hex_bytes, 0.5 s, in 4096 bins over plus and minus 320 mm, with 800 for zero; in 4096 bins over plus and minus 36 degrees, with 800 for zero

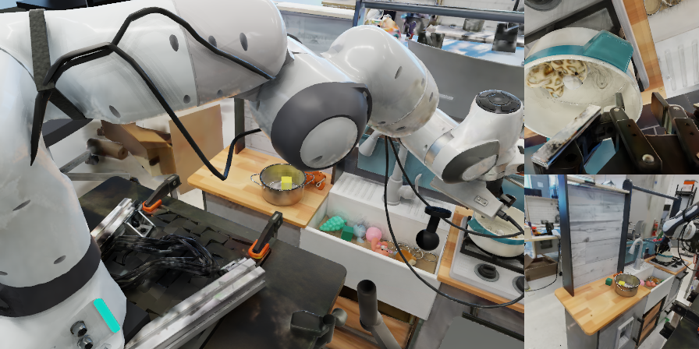R 505 592 685, 31 92 24, -61 0 79, 36. Camera 663, 0 58 81, 100 1 0

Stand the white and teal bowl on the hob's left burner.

7FF8006888027FD7F84BB
